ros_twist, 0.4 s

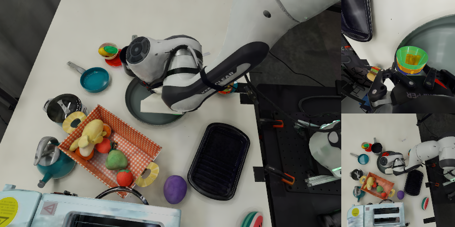R 524 -153 37, -30 -20 -93, 95 -15 -27, 88. Camera 527 268 731, 3 -46 -89, -100 -6 0

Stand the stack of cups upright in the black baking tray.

twist: {linear: {x: -0.001, y: 0.002, z: -0.001}, angular: {x: 0.00, y: 0.00, z: 0.00}}
gripper: {position: 0.088}
